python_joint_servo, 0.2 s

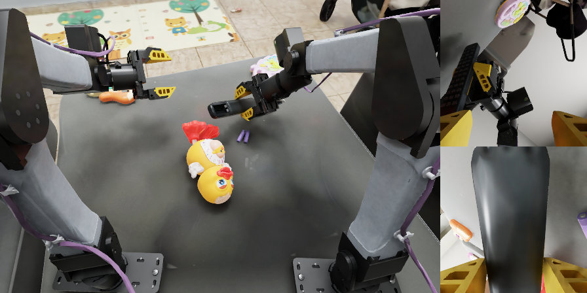R joints 13 114 77 -30 -36 77, 406 -33 81, 17 65 -74, -78 -38 -50, 40. L joints 12 102 57 4 69 -92, 414 156 171, 45 -86 -24, 66 15 73, 59. Camera -70 26 551, 58 0 -81, 3 -100 2
right.servo_j([0.235, 1.990, 1.351, -0.531, -0.627, 1.338])
right.gripper.move(0.040)
left.servo_j([0.201, 1.777, 0.995, 0.064, 1.199, -1.603])
left.gripper.move(0.059)

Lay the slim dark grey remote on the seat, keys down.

right.servo_j([0.212, 1.902, 1.321, -0.697, -0.453, 1.247])
right.gripper.move(0.000)
left.gripper.move(0.060)
